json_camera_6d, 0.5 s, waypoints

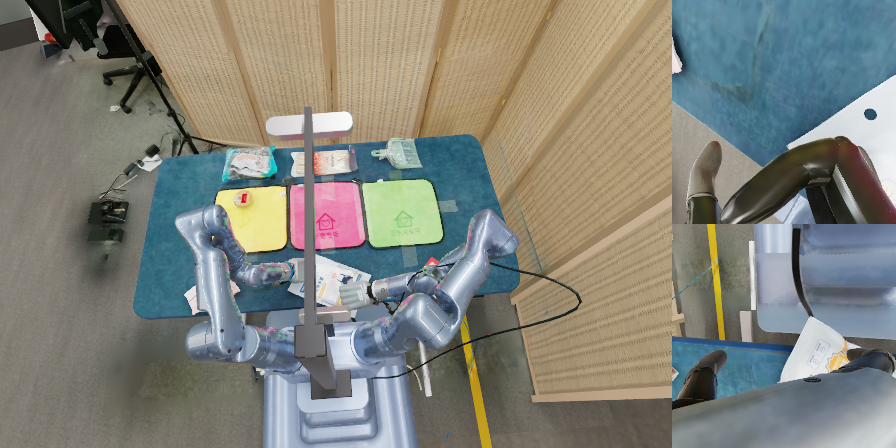R 77 259 1170, 22 44 87, -97 16 17, 104, tips 4 67 145, 4 161 145, -14 84 91, -31 83 84, -45 82 69. L -163 197 1241, -43 58 69, 80 -10 59, 102, tips 12 64 141, 20 157 143, 32 81 98, 42 80 77, 56 83 63. Camera 1236, -2 -46 -89
{"right": {"position": [0.077, 0.259, 1.170], "rotation": [0.069, 0.884, -0.462, -0.972, 0.164, 0.168], "gripper": 0.104, "thumb": [0.004, 0.067, 0.145], "index": [0.004, 0.161, 0.145], "middle": [-0.014, 0.084, 0.091], "ring": [-0.031, 0.083, 0.084], "little": [-0.045, 0.082, 0.069]}, "left": {"position": [-0.163, 0.197, 1.241], "rotation": [-0.408, -0.808, 0.425, 0.803, -0.096, 0.588], "gripper": 0.102, "thumb": [0.012, 0.064, 0.141], "index": [0.020, 0.157, 0.143], "middle": [0.032, 0.081, 0.098], "ring": [0.042, 0.080, 0.077], "little": [0.056, 0.083, 0.063]}}

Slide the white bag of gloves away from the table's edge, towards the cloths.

{"right": {"position": [0.077, 0.259, 1.170], "rotation": [0.070, 0.884, -0.461, -0.972, 0.165, 0.168], "gripper": 0.104, "thumb": [0.004, 0.067, 0.145], "index": [0.004, 0.161, 0.145], "middle": [-0.014, 0.084, 0.091], "ring": [-0.031, 0.083, 0.084], "little": [-0.045, 0.082, 0.069]}, "left": {"position": [-0.163, 0.196, 1.239], "rotation": [-0.405, -0.810, 0.423, 0.803, -0.094, 0.588], "gripper": 0.102, "thumb": [0.012, 0.064, 0.141], "index": [0.020, 0.157, 0.143], "middle": [0.032, 0.081, 0.098], "ring": [0.042, 0.080, 0.077], "little": [0.056, 0.083, 0.063]}}
